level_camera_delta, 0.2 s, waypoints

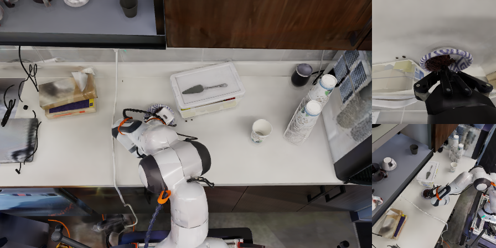R -130 1338 718, 0 77 64, -100 0 0, 7. Camera 1384, 0 89 45, 100 0 0

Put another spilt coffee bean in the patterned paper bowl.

R511478484500500501514
